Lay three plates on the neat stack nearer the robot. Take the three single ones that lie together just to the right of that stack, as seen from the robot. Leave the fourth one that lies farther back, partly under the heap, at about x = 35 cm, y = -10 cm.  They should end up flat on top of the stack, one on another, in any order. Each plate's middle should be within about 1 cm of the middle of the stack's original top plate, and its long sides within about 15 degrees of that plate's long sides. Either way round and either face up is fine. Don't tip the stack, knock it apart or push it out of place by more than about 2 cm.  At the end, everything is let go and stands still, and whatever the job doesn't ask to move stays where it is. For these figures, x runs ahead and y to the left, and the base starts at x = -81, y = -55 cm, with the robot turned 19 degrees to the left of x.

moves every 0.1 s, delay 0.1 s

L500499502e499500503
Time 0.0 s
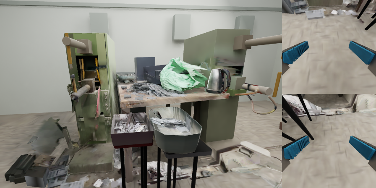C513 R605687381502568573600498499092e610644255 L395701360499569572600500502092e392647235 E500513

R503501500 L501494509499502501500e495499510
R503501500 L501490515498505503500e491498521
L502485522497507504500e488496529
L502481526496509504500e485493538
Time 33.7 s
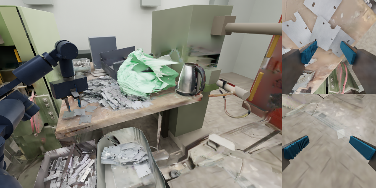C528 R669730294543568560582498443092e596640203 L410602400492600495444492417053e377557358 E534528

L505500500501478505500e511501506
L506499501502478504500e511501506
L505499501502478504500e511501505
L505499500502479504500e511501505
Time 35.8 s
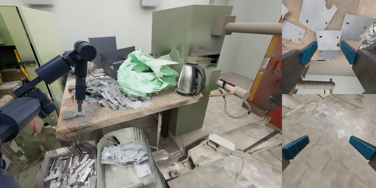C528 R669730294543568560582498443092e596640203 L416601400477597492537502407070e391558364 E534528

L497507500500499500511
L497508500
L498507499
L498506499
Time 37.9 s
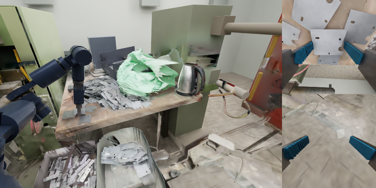C528 R669730294543568560582498443092e596640203 L415605400487599495539501408068e383561361 E534528

L500494500504500486490
L500496500503500492490
hold
hold
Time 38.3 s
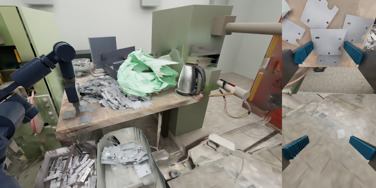C528 R669730294543568560582498443092e596640203 L414604400500600500539500408068e374560357 E534528

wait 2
L495500498
L490500496499501500490
L490499496499502500490
L491499497
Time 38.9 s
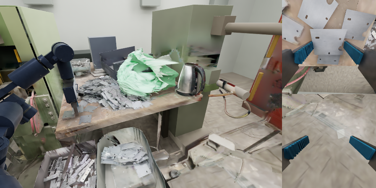C528 R669730294543568560582498443092e596640203 L412604399500600499537499407068e373560356 E534528

L491500497500502500490
L492500497
L493500498
L494499498500501500490
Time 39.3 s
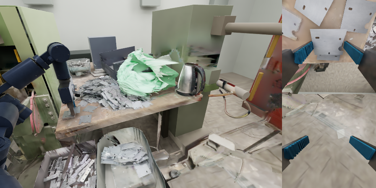C528 R669730294543568560582498443092e596640203 L409604398500600499535499406068e370559353 E534528

L495499498
L495500498500501500490
L497500499
L497500499
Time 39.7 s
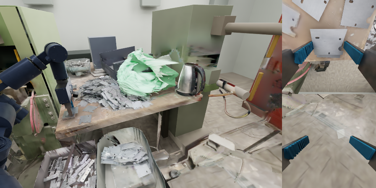C528 R669730294543568560582498443092e596640203 L406604397500600499534499406068e368558352 E534528

L497500499500501500490
L497500499
L497500499
L497501499
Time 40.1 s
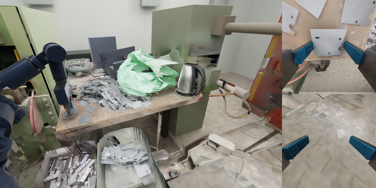C528 R669730294543568560582498443092e596640203 L405604396500600499533499406068e367558351 E534528

L497501499500501500490
L497500499
hold
L498500500
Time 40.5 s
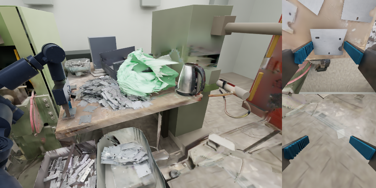C528 R669730294543568560582498443092e596640203 L404605396500600499532499405068e365557350 E534528

L498500499
L498500499500501500490
L499501500
L499502500
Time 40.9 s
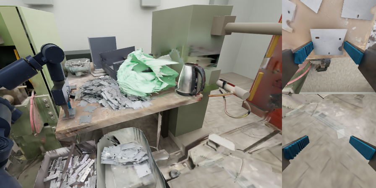C528 R669730294543568560582498443092e596640203 L403605396500600499532499405068e365557349 E534528

L499502499
L499501499
L499501500
hold
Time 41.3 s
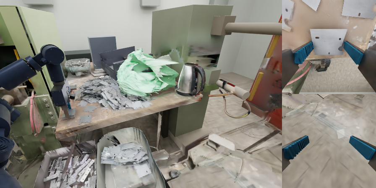C528 R669730294543568560582498443092e596640203 L403606396500600499531499405068e364556348 E534528

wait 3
L500500500
L500501500
L500500500500501500514
L500499500500501500511
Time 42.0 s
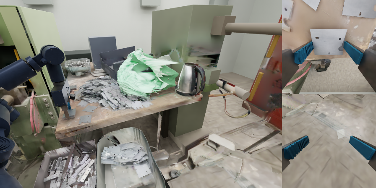C528 R669730294543568560582498443092e596640203 L403606396500600499531499405077e364556348 E534528

L500500500
hold
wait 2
L500496500
L499491500
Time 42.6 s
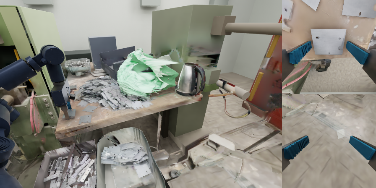C528 R669730294543568560582498443092e596640203 L403606395500600499530499405079e364556349 E534528

L500488500500500500492
L501486500500500500492
L501489500
L500495500
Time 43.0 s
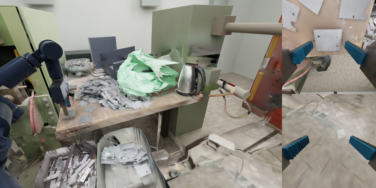C528 R669730294543568560582498443092e596640203 L403600395500600499530499405072e366556350 E534528

hold
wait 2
L502500503500501500500e502501502
L508501509500506499500e509504507
L517502515500512498500e517507513
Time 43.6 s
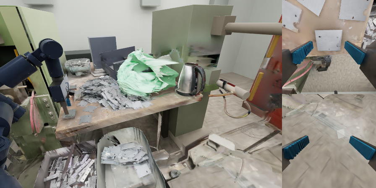C528 R669730294543568560582498443092e596640203 L404600396500600499528499404072e368557351 E534528

L524503520501517498500e525508518
L529502522501520499500e531508520
L531500521500521500500e536505520
L532498518500520500500e537501518
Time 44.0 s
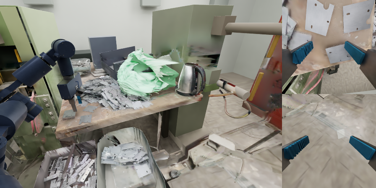C528 R669730293543568560582498443092e596640203 L416602406502600499496499400072e380560359 E534528

L530496514501518501500e533499514
L524496510501515501500e527498510
L515497506500509501500e517498505
L505498502e506499502
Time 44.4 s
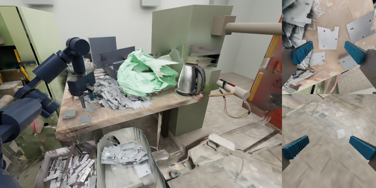C528 R669730293543568560582498442092e596640203 L425601411501600499476500403072e391560364 E534528

hold
hold
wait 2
L500503500
L499507500
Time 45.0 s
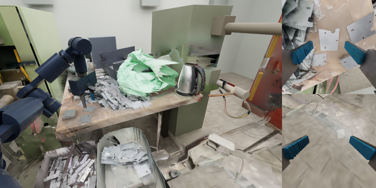C528 R669730293543568560582498443092e596640203 L426601411500600499474499403072e393560365 E534528

L499508499
L499507499501499500500
L499504500
L499504500
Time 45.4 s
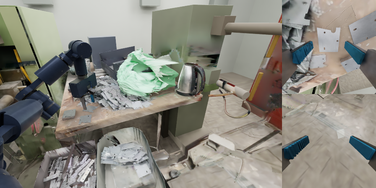C528 R669730293543568560582498443092e596640203 L425604411499600500475500403072e391562364 E534528

L500504500
L500505500
L500504500
L500504500
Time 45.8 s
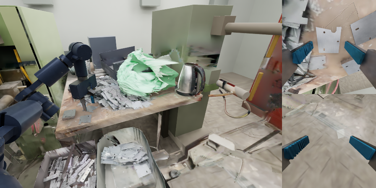C528 R669730293543568560582498443092e596640203 L425606411499600500475500403072e390563364 E534528

L500503500
L500502500
L500502500
L500502500
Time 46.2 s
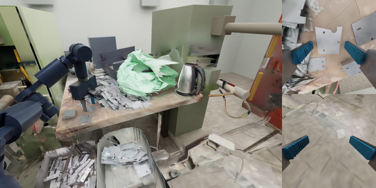C528 R669730293543568560582498443092e596640203 L425607411499600500475500403072e390564364 E534528

L500502500
L500502500
L500502500e502505501
L500502500e502505501
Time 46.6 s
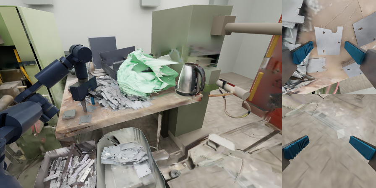C528 R669730293543568560582498443092e596640203 L425608411500600500475500403072e390565364 E534528

L500502500
L500502500
L501502500
L500502500
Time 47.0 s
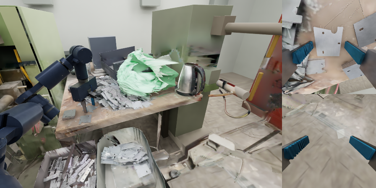C528 R669730293543568560582498443092e596640203 L425609411500600500475499403072e390566364 E534528

L500502500
hold
L500501500
hold
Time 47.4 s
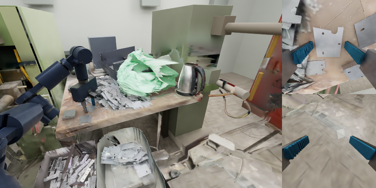C528 R669730293543568560582498443092e596640203 L425610411500600500475500403071e390566364 E534528

hold
hold
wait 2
L500500500500500500480
L500500500500500500480
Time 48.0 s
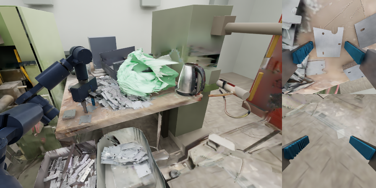C528 R669730293543568560582498443092e596640203 L425610411500600500475500403057e390566364 E534528

L500499500500500500494
L500498500500500500494
L500499500500500500494
L500497500500500500504
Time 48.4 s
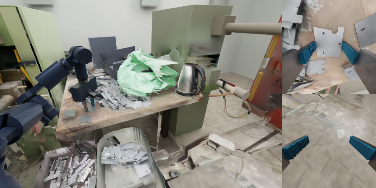C528 R669730293543568560582498443092e596640203 L425609411500600500475500403057e390566364 E534528

L500494500
L500489500
L500486500
L500485500
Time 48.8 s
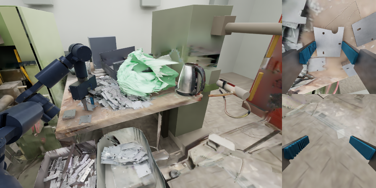C528 R669730293543568560582498443092e596640203 L425606411500600500475500403057e391564364 E534528

L500486500
L501492501
L501497501
hold
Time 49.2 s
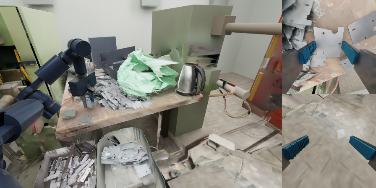C528 R669730293543568560582498442092e596640203 L426602411500600500475500403057e392562365 E534528

hold
hold
L495500496499509500500
L489501493499517500500
L492500496500509500500
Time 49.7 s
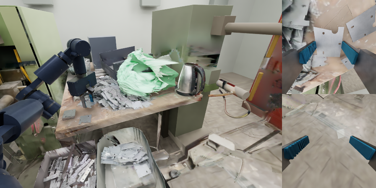C528 R669730293543568560582498442092e596640203 L423602410500600499462499407057e390562364 E534528

L493500496500509500500
L490500494500517500500
L493500496500510500500
L492501496500509500500
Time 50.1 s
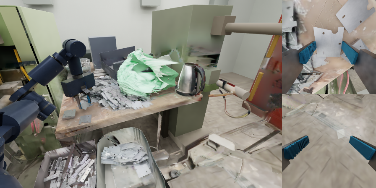C528 R669730294543568560582498443092e596640203 L420602408500600500449500414057e387562363 E534528

L490501494500516500500
L493500496500510500500
L493500496500508500500
L492500495500513500500
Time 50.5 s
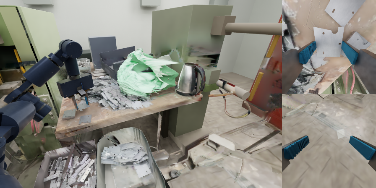C528 R669730293543568560582498442092e596640203 L417603406500600499433500426057e382562361 E534528

L492500496500511500500
L493500496500510500500
L493500496500510500500
L494500496500509500500
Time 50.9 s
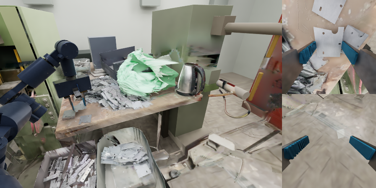C528 R669730293543568560582498442092e596640203 L414603404500600499422500437057e379562359 E534528

L495500497500508500500
L495500497500507500500
L495500497500507500500
L496500497500506500500e493494496
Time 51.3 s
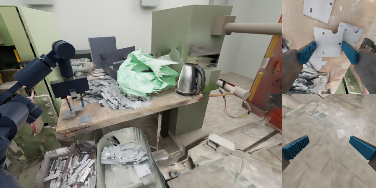C528 R669730293543568560582498442092e596640203 L411603402500600499414500449057e376562358 E534528

L496500498500505500500e493494496
L496500498500505500500
L497500498500505500500
L498500499500504500500
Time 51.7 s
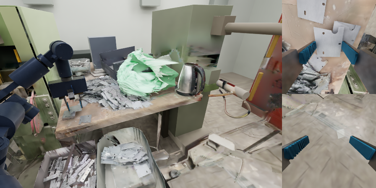C528 R669730293543568560582498442092e596640203 L410603402500600499410500456057e374561356 E534528

L498500499500503500500
L498500499500503500500
L498500499500503500500
L498499499500503500500
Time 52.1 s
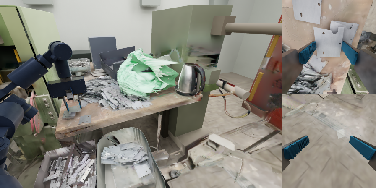C528 R669730293543568560582498442092e596640203 L409603401500600500408500460057e373561356 E534528

L498499498500503500500
L498500498500503500500
L498500499499503500500
L498500499500503500500
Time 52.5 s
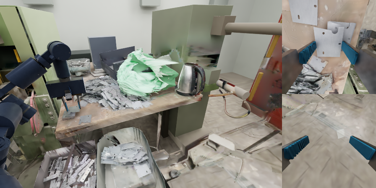C528 R669730293543568560582498442092e596640203 L408603401500600499406500465057e372560355 E534528

L498500499500503500500
L497500499500503500500
L498499499500503500500
L498500499500503500500
